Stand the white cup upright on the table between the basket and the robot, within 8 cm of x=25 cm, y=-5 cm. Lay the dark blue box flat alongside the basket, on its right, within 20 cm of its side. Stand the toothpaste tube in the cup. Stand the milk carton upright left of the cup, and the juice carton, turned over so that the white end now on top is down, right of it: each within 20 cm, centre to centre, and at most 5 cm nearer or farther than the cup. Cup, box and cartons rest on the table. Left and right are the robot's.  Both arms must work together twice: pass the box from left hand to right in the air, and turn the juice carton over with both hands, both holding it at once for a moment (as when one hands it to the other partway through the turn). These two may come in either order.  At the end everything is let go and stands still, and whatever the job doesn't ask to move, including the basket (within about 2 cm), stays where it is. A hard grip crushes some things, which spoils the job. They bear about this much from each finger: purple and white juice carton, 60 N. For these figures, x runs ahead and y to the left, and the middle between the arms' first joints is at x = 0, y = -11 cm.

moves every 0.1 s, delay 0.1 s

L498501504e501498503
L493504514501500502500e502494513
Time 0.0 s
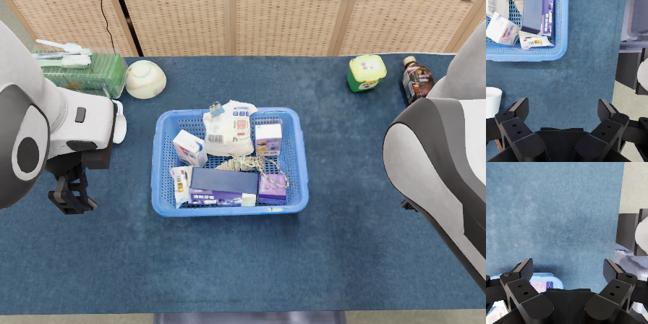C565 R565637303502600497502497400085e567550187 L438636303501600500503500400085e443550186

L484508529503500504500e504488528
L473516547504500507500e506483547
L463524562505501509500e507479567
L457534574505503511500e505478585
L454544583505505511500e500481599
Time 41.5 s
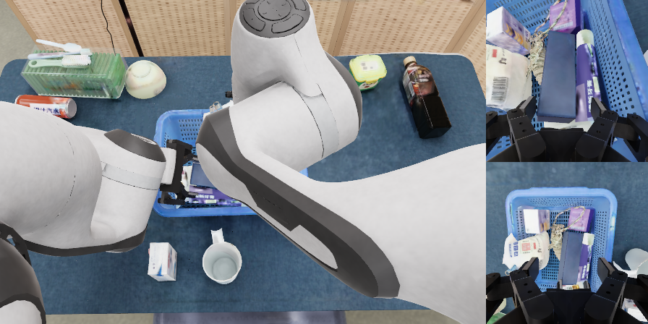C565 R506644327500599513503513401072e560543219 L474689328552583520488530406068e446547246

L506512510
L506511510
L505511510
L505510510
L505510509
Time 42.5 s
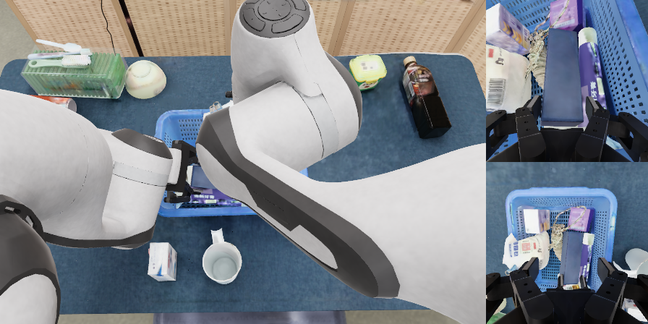C565 R506644327500599513503513401072e560543219 L475691329552583520488531406051e446548250

L504509507500500500460
L504509506499501501460
L502507505499501501460
L501506503499500501460
L499505501
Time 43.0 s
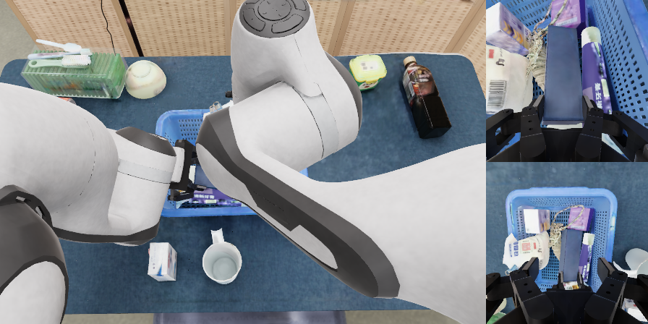C565 R506644327500599513503513401072e560543219 L476693331552583521487531406045e447549251

L499505500
L498505499
L498505499
L498505499
L498504499
L498504499
L498505499
L498505499
L498504499
L498504499499500500516
L498504499499500500516
L498504499499500500516
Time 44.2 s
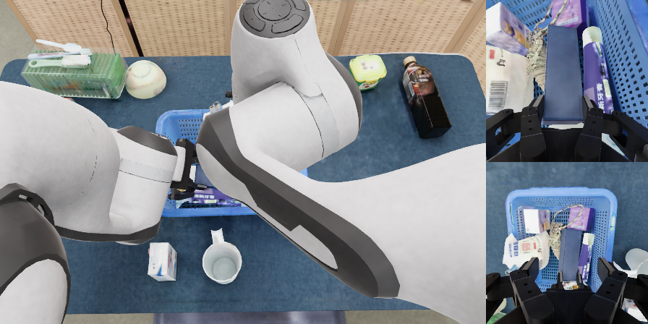C565 R506644327500599513503513401072e560543219 L477693331552583521487531406048e447549252

L498504499499500500510
L498501499
L498499499
L498497499
L499496500
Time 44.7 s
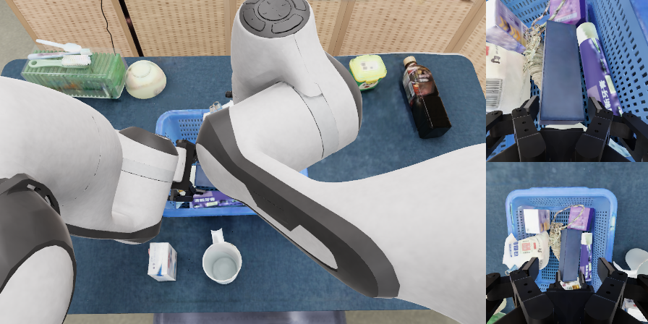C565 R506644327500599513503513401072e560543219 L476695331552583520487530405061e447550254

L499496499
L500496499
L500496499
L500496499
L502498499502498497500
L504500499503497494500
L504501498503497494500
L504501497501498495500
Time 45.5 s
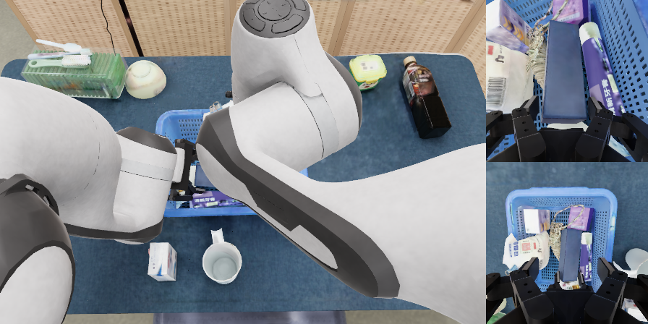C565 R506644327500599513503513401072e560543219 L476694331552582522489532406061e447550254

L503501498500498496500
L502501498500499496500
L502501498500499496500
L502501498500499496500
L501501499500499497500
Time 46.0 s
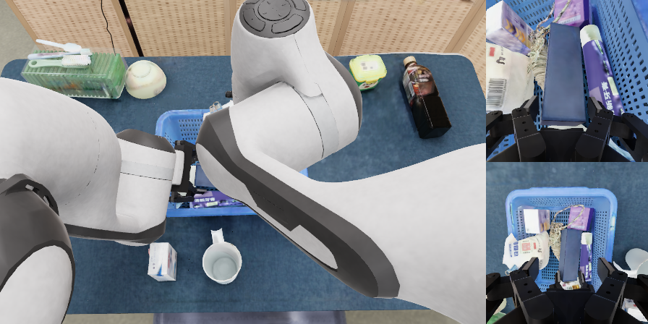C565 R506644327500599513503513401072e560543219 L477694331554581524491533406061e447550254

hold
hold
hold
hold
hold
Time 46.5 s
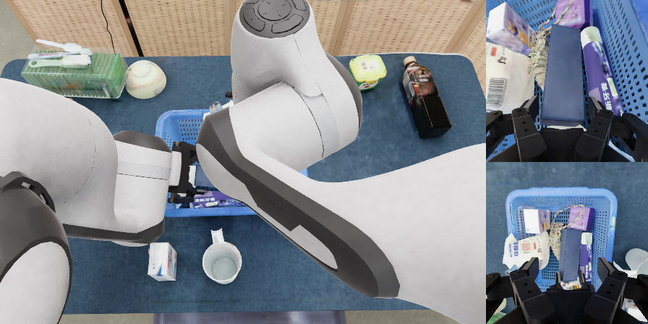C565 R506644327500599513503513401072e560543219 L477694331556580524492534406061e446550254

hold
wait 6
L500500501500500500460
L500500501500500500460
L500500501500500500460
L500500501500500500460
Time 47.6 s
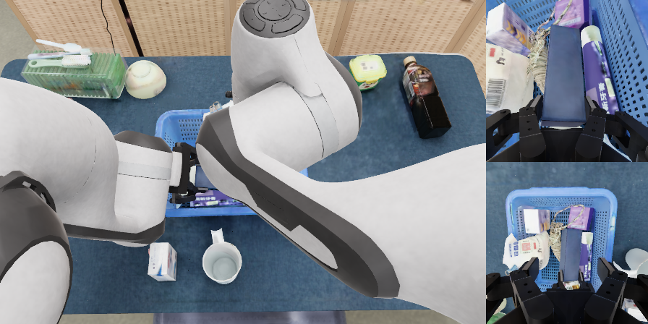C565 R506644327500599513503513401072e560543219 L477695331556580524492534406048e446550254

L500500501500500500460
L500500500500500500460
L500500500500500500460
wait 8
L500496501
L500492501
L499484501
L498476500
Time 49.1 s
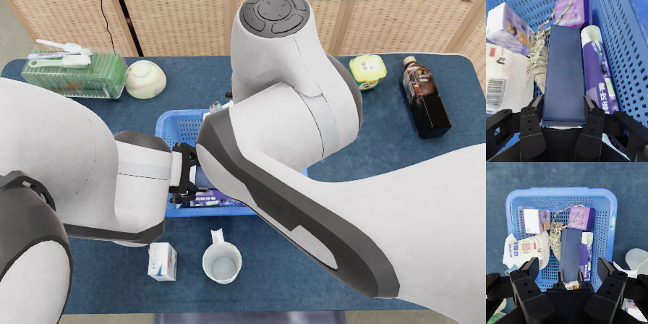C565 R506644327500599513503513401072e560543219 L477694331556580524492534406047e446550253

L498465500498499500490
L498458499497499499490
L500449495491498495490
L501443491485496492490
L500441488480495490490
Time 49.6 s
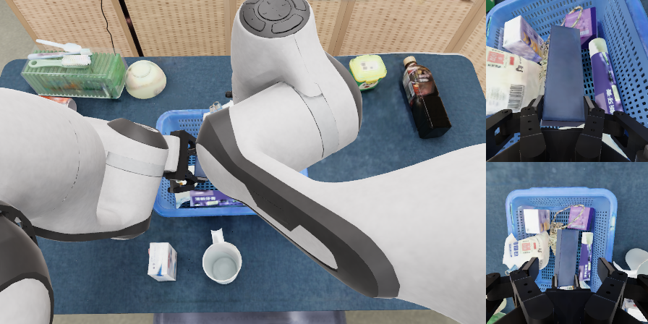C565 R506644327500599513503513401072e560543219 L478685333557580520492529405047e445547247

L499441488477494490490
L500443490476494490490
L501444492476494490490
L501460494482496494490
L499476495489497497490
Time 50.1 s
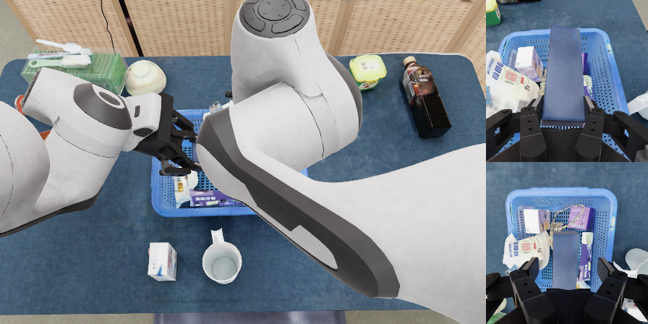C565 R506644327500599513503513401072e560543219 L479666331568573503500504400047e443544238

L499488495494498500490
L499494494496499501490
L499494494496500501490
L499494494497500501490
L498494496
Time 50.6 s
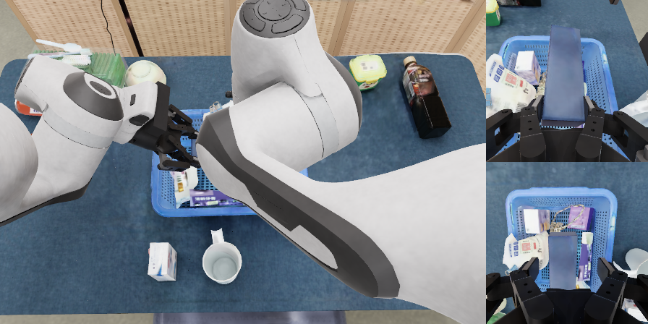C565 R506644327500599513503513401072e560543219 L479663331569572499502497400047e442544237

L499494498
L499496499
L501498499
hold
L501501498
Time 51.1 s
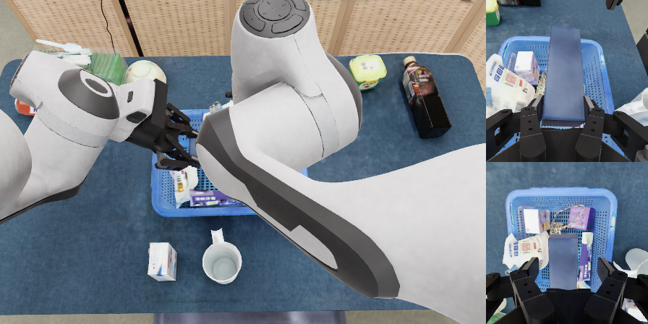C565 R506644327500599513503513401072e560543219 L478661330569573499502496400047e442544235

L501502498
L500502499
hold
hold
hold
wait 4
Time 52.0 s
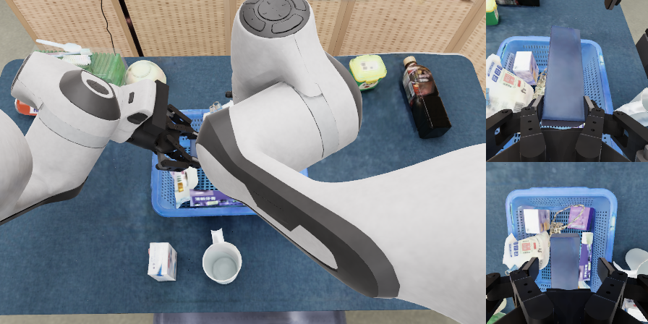C565 R506644327500599513503513401072e559543220 L479661330569573498502496400046e442544235

R494505503501501499500
R487510506502501499500
R488524508
R490534509
R494535508
R497534508
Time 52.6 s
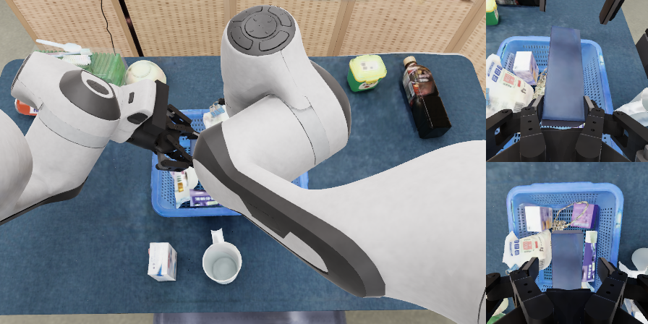C565 R504649328501599516503516401072e559543222 L479661330569573498502496400046e442544235

R497529508
R498525508
R499521508
R499518507
R500515507
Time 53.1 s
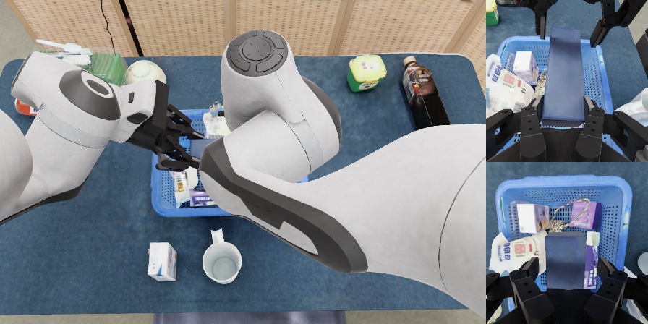C565 R503658329501599515503515401072e557543229 L479661330569573498502496400046e442544235

R500512507
R500511506
R500509506
R500509506
R500508506
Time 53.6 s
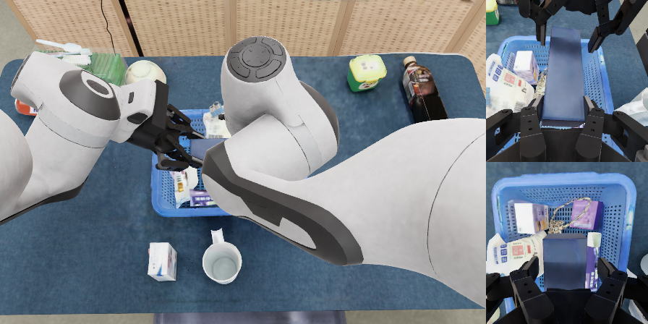C565 R503661329501599515503515401072e557543231 L478661330569573499502496400046e442544235

R500507505
R500505505500501500460
R500502505500501500460
R500501504500501500460
R500500504499500500460
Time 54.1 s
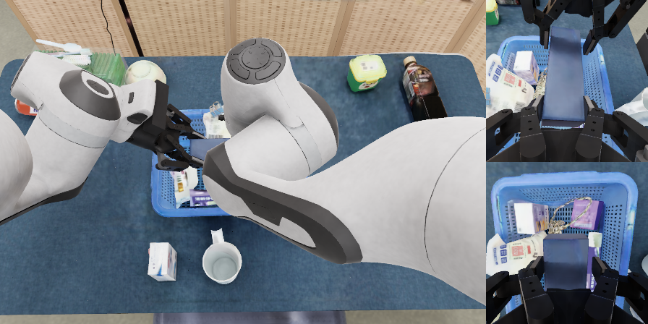C565 R503661330501599516502516401054e557543232 L479661330569573499502496400046e442544235

R500500503499500499460
R500500503499500499460
R500500503499500499460
R500500503499500499460
R500500503
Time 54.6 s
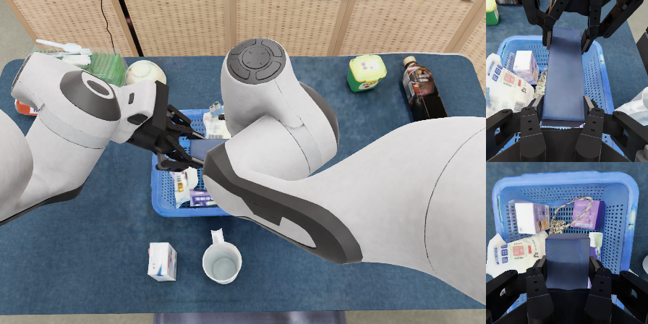C565 R503661330501599516502516401047e557543232 L478662330568573499502497400046e442544235

R500500503
R500500503
R500500503
R500501503
R500501502
